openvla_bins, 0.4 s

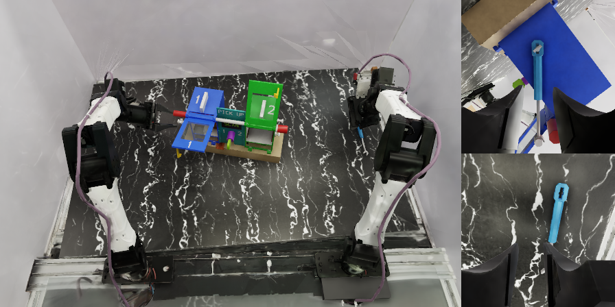R 438 -101 1098, 0 8 100, 99 -13 1, 31. L -191 -113 1041, 76 4 65, 15 -98 -12, 33. Camera 967, -3 -51 -86

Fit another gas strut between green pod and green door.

137 124 135 121 130 136 85 128 128 128 128 128 128 96
